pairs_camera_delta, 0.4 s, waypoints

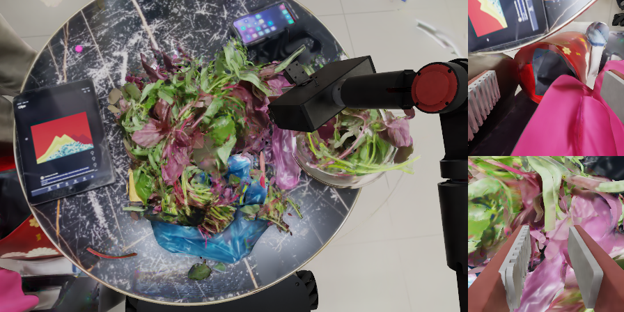R 87 -111 580, -41 -15 90, 78 -56 26, 25. L -420 106 450, -7 -4 100, 7 100 5, 70. Camera 648, 5 -27 -96

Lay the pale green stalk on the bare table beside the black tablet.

R: position x=-17 y=-8 z=+37 rotation rx=+0.9 ry=-0.3 rz=-0.9 grip=-1 | L: position x=+2 y=+0 z=+1 rotation rx=+0.0 ry=+0.0 rz=+0.1
